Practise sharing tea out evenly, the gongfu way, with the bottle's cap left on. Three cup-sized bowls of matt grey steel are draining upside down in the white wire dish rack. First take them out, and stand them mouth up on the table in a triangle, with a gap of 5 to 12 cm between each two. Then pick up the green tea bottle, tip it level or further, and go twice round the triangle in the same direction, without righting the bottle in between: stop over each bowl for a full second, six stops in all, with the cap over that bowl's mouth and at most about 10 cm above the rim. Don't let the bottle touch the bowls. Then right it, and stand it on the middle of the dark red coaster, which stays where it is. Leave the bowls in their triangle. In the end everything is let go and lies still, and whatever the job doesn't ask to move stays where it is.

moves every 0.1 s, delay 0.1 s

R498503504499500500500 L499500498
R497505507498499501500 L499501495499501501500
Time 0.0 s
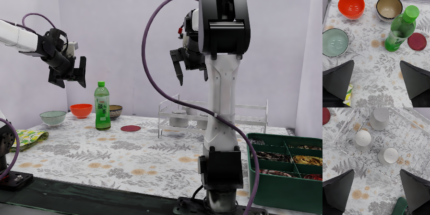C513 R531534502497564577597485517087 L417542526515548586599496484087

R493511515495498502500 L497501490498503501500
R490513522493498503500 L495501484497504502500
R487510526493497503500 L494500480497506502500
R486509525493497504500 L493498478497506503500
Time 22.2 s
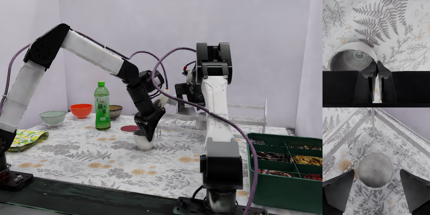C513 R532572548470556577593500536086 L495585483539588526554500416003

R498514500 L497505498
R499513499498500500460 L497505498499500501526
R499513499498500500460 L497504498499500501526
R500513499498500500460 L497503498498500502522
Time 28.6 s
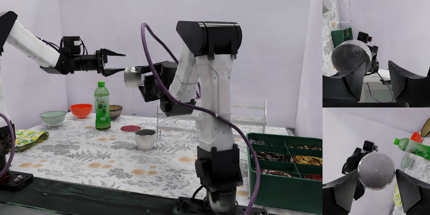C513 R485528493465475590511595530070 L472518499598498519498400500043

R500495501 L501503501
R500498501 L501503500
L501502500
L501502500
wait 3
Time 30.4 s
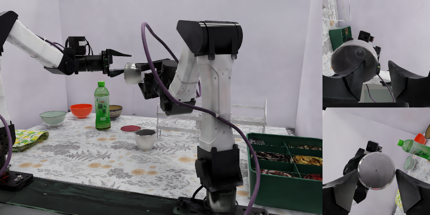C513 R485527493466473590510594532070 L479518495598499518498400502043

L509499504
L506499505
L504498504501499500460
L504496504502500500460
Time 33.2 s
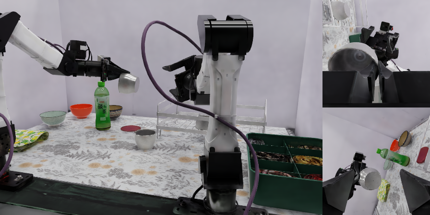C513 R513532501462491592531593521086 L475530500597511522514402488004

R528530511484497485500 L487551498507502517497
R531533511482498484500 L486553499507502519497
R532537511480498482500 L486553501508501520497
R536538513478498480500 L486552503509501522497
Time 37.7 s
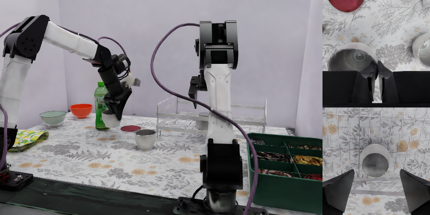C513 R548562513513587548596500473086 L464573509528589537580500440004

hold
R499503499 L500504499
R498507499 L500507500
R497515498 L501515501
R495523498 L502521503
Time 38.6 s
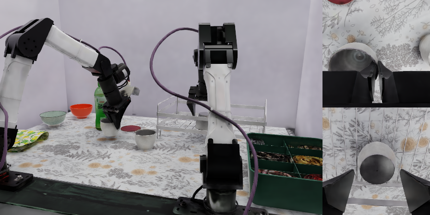C513 R547572512513589545596500474086 L462582507526590535580500440004

R501511504505500499500 L506509507502499498497
R501507503504500499500 L505505506
R501500504504500499500 L504503505
R501497503504500499500 L503503503
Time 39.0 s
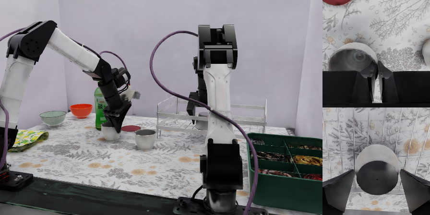C513 R547577512513588546597500474086 L463585508527589536580500440004

R501498501 L502503502
R501498499 L502503502
R501498498 L502503502
R501498498 L502503502
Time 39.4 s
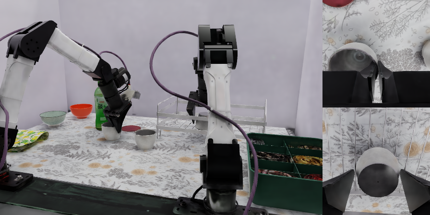C513 R547577513513587548597500474086 L463585509527589536580500440004

R501497498501500499460 L502502501500500500525
R501495500501500499460 L501501501501500500525
R501494501501500500460 L501500501501500500521
R501495501501500500460
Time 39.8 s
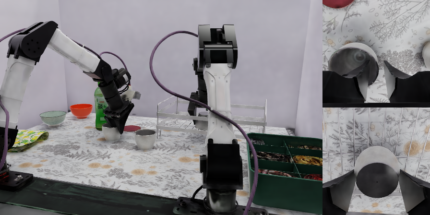C513 R547577512513587547596500474077 L463586509528589537580500440027

R501496501501500500460
R501497501 L498501499
R501498501 L498501499
R501494500 L499497499499500500516
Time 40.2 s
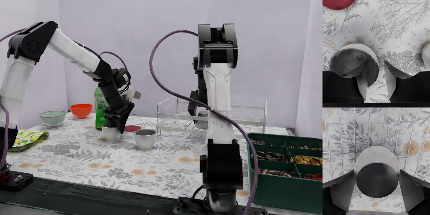C513 R547576512513587548596500474077 L464585509528589537580500440028

R501488500 L498493499499500500516
R499474501 L499483499499500500512
R498459501 L500473498499500499500
R490447505502500504490 L502461496500500495500
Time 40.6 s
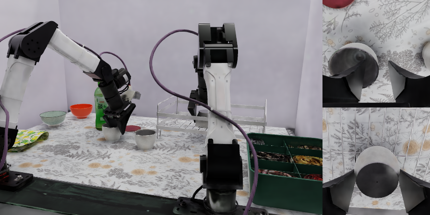C513 R547572513513586549596500474077 L463586508527590536580500440043

R482445504502500508490 L505449497501499491500
R471454498502499513490 L507447495501499486500
R461466494500498517490 L509445495501499483500
R459479490499498519490 L509450496501499482500
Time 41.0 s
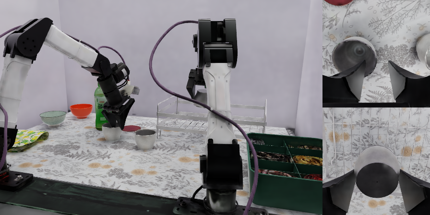C513 R544555517510583556596506473077 L464579507530588536580497440043

R457480486500498521490 L507456495499499481500
R456476484502498523490 L507460494499499480500
R462476484503498521490 L506467493499499482500
R460477481504498523490 L508467493499500481500
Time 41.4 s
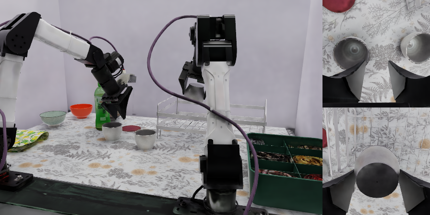C513 R534548513497582557594522474077 L465570506542583536580485442043

R458481480504498525490 L510465494499500479500
R464490484503498522490 L509469496499500481500
R461487485504497523490 L509467496499500479500
R459485485506497525490 L510465496500501477500
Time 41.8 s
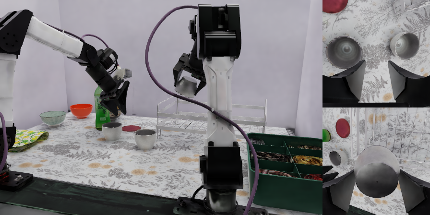C513 R525542506483578560589539475077 L467565504553578534578472443043

R466490489504497521490 L509469496500501481500
R465487487505497523490 L509466497500502479500
R464484489507497525490 L512464497500502477500
R461488485506497528490 L511465495499503474500
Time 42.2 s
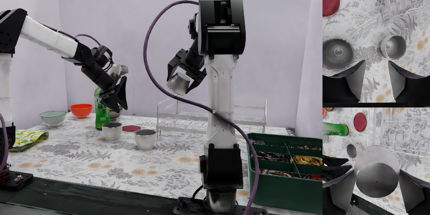C513 R518538500470571563580555476077 L469561503563570533573460445043

R459485484507496529490 L511464495499503473500
R460482489508496529490 L512462496499503472500
R462482492508496528490 L512461497499504472500
R466484494507496527490 L512460497499504472500
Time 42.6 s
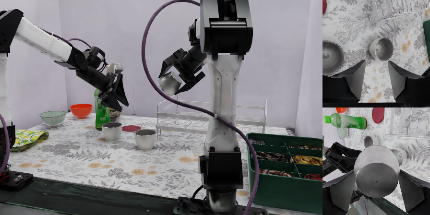C513 R509536493456560567565573479077 L470558501576558530564443448043

R468486496507496526490 L511460496499505471500
R471487497507496524490 L510460496499505472500
R472487498506496523490 L509460495499505472500
R474486499507496521490 L508459496499505472500
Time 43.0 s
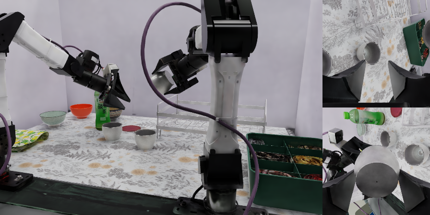C513 R502535490445546570548586482077 L473555500586543527550428453043

R476486500507496520490 L506460496498505472500
R478487500506496519490 L505462497497506473500
R479487500506496519490 L504465498497506474500
R480488501506496519490 L503469498496506476500
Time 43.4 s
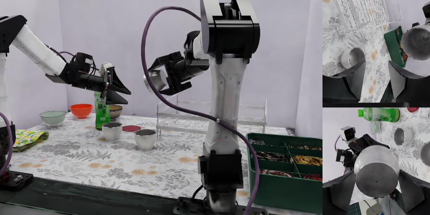C513 R497533490439533572534593485077 L475549500594523524532416457043

R480489500506496518490 L501472496495505477500
R481489501506496518490 L499471496495505478500
R483490502506496517490 L498472497496505479500
R486493503504496514490 L497474498497504482500
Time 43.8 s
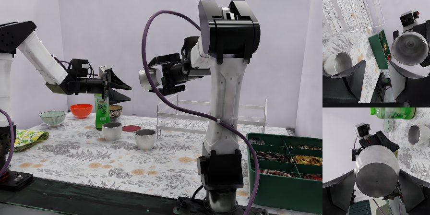C513 R492530490435518574517598490077 L476544500598504521512407465043

R487498504503496513490 L497476498498503484500
R487503505502496512490 L496477497498503485500
R488509504501496510490 L496480497499503488500
R490510504500496509490 L496484498499502490500
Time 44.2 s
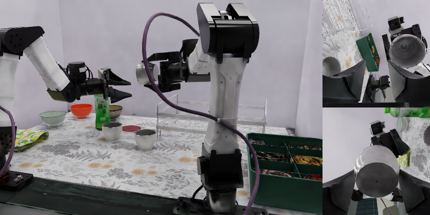C513 R489527490433508574506600495077 L476541500598492519499405470043

R491508504500497507490 L495486498500502492500
R493508503500497505490 L495488499501501494500
R494510503499497503490 L495491499501501496500
R496513503498497502490 L496494500
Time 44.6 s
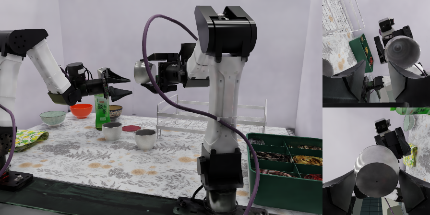C513 R488525490432502573500600497077 L476538499597487518493404472043

R496516503497497501490 L496496500
R496517503497497500490 L496497501
R496518503497497500490 L496497501
R497516503497498500490 L497498501
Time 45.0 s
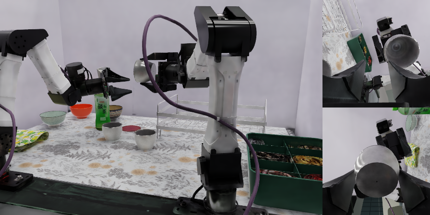C513 R488527491432502573499600497077 L476538499597486517491404472043

R497510501 L498499500
R498501499
R498496498
R499497499
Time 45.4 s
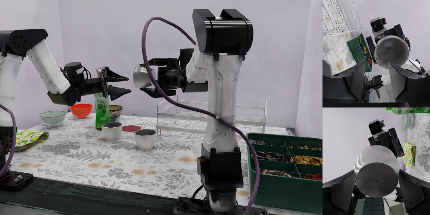C513 R487530491431503572499600494077 L475537499597486517491405471043

R500498499
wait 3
L505499500
L510499499
L522499497
L533499495
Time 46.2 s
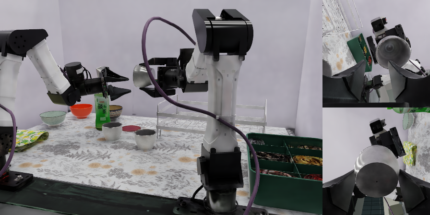C513 R487529491431503572499600495077 L476537499597486517491405471043

L539499495
L538496498
L529493504502496499500
L522493506502496499500
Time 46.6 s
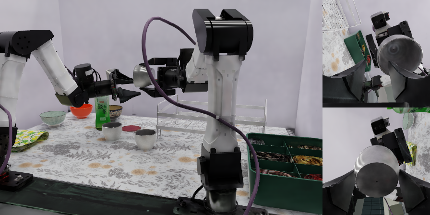C513 R487529491431503572499600495077 L485539494598486514491404473043

L514494507502496499500
L510494507502497500500
L508493506503497500460
L508493505503498500460
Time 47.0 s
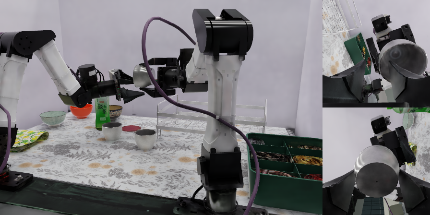C513 R487529491431503572499600495077 L488539495598487517492404473030

L508492504503499499470
R499494500 L507494504503498500500
R499494500 L506494504503498499500
R498494499 L504494504504498499500
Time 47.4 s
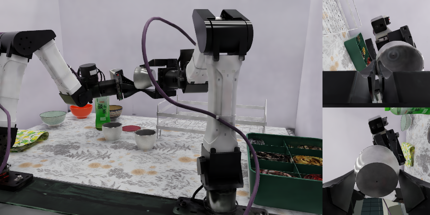C513 R487531491432504573500600495077 L489539495598487516492404474004

R497495499500498501514 L503495504504498499497
R497496498500498501511 L502495503504498499497
R496496498499498501510 L502496503503498499497
R498498500
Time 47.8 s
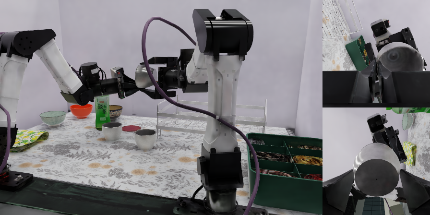C513 R486529490430503571498600494086 L490537497597486519492405469003

R502500503 L498500497
R503501504 L498500497498502499498
R503503504 L498500496498502499498
R508504502 L496500496498503499498
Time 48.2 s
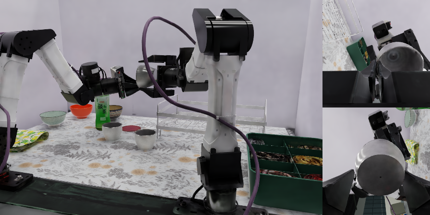C513 R486528490430503571498600494086 L490537497597486519492405469003

R512504499 L494500497498503499498
R524504493502501497500 L486506496499502502498
R536504487503501495500 L478512497501502504498
R542507479506500491500 L469523493503502509498
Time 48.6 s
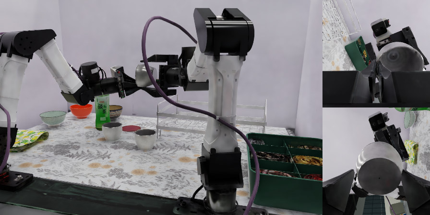C513 R489528490430503571498600495086 L489537497597485518491405469003

R542508473508500488500 L463531488505502514498
R531510475507498488500 L468527483506503514498
R526513473508497486500 L469527480508504516498
R525520473507496484500 L468530480510505517498
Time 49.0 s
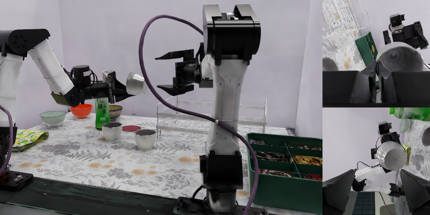C513 R503524484432501573509599507087 L480544495598495518502406465003

R521524477504497486500 L472530482507504516498
R523523477506498484500 L471533482507504518498
R522522477508497482500 L471536481507504521498
R524524476510497480500 L469538479508505524498
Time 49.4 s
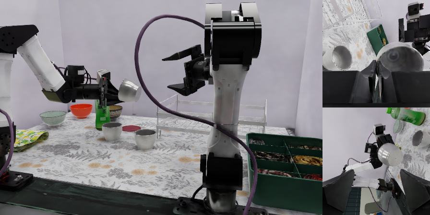C513 R510525478431503572523596517087 L473551492598508516515411456003

R524523476511498479500 L468538479508505525498
R520524478511497479500 L469539479508506526498
R518525479510497478500 L471539479507506527498
R516525482510497478500 L473534483507505527498
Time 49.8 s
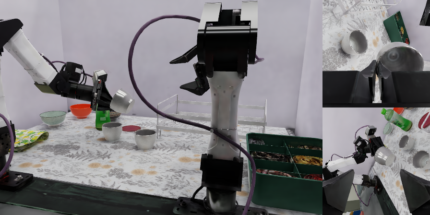C513 R517525472432505573539587530087 L466558489596525515529420448003

R515524484510497478500 L475526486509504527498
R514520486511497479500 L478520488510505526498
R514517488512497479500 L479518487510505526498
R513514489513497479500 L480516486509506526498
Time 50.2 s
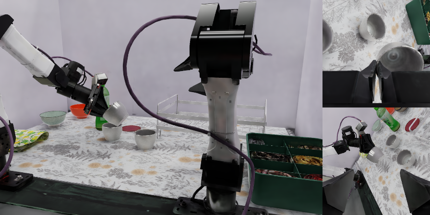C513 R521528468433510573556572541087 L461565487587546516546434440003

R512511490514497479500 L480515487509505526498
R511510491514497479500 L480513488509505526498
R511509491514497479500 L480511489509505526498
R512509492514498479500 L479509490509505526498
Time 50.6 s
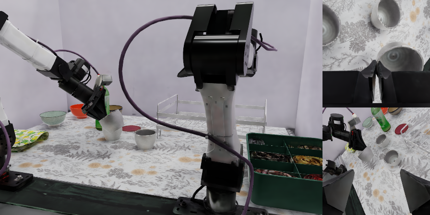C513 R525529465434512574568552552087 L457569485575564518556453432003

R512509492514498479500 L478507490509505527498
R511509492513498479500 L478506491509504526498
R510510493512497480500 L478506491509504525498
R508510495509497485500 L479505493506503520498
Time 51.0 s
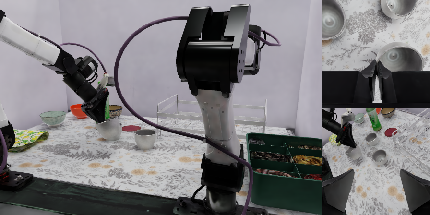C513 R528528463436514575576528559087 L454571484559578522561474425003

R508510495508498486500 L479504494506503519498
R508510495508498486500 L480503494506503519498
R506509495506498489500 L484502495505502516498
R505509496505498491500 L486502494503502514498
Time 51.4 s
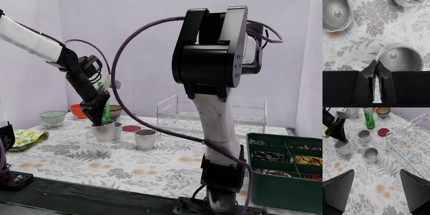C513 R530529461437515576578509562087 L451572483546585527562491422003

R504510497503499494500 L486502495502502512498
R504510498501499497500 L487502496501501509498
R503511498 L489503495499501507498
R502512499497499501500 L492503494498501505498
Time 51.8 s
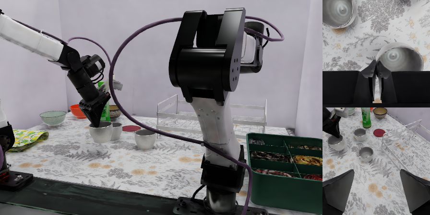C513 R530528461438515577578498563087 L449572483539587530562500421003

R501513499496499502500 L493502494498501504498
R501513499496499502500 L494502494498501503498
R501513499495499502500 L495502494497501503498
R501513499495499502500 L495501494497501503498
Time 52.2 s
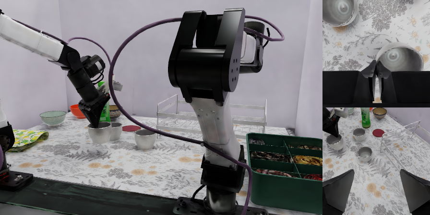C513 R531528461438515577577496563087 L448573483538588530562501421003

R501511499496500502500 L497501496
R500507499498500502500 L498500498
R499504499
R499502499
